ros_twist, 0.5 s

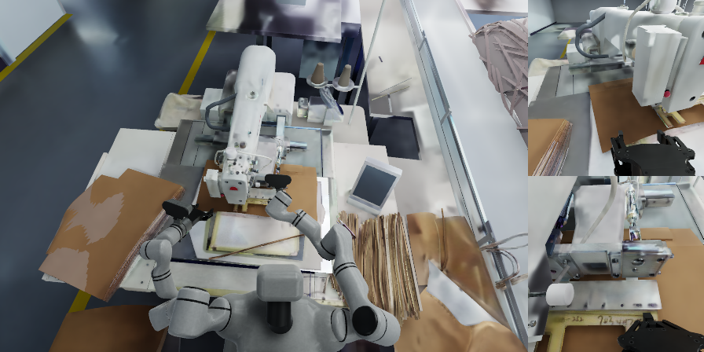R 517 15 45, 50 0 -87, 1 -100 1, 0. L 426 319 102, 77 -22 -59, -27 -96 1, 62. Camera -147 42 1201, 57 3 -82, 8 -100 1

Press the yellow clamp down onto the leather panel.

right_twist: {linear: {x: 0.000, y: 0.001, z: -0.039}, angular: {x: 0.00, y: 0.00, z: 0.00}}
right_gripper: {position: 0.000}
left_twist: {linear: {x: 0.000, y: 0.000, z: 0.000}, angular: {x: 0.00, y: 0.00, z: 0.00}}
left_gripper: {position: 0.062}
